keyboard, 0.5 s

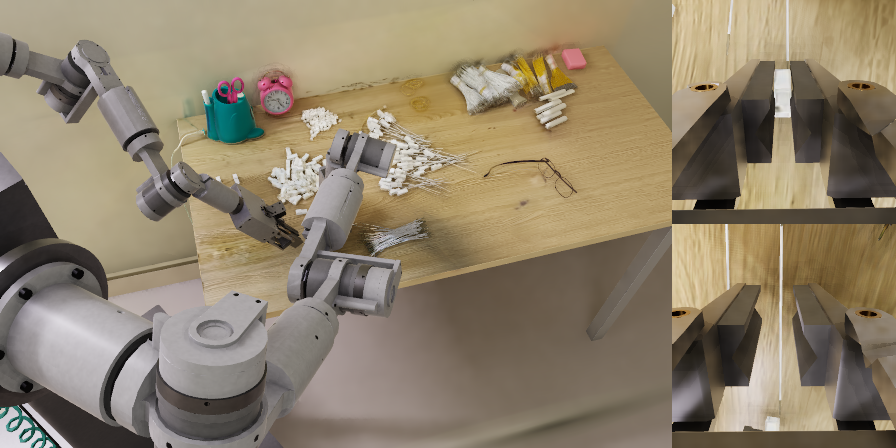R 0 1158 846, -2 97 23, 40 22 -89, 17. L -90 1159 814, 48 85 23, 41 1 -91, 7. Camera 1188, 0 81 59, 100 0 0

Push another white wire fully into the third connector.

R> a4 f4 s2 z2 L> d1 f3 s1 x7
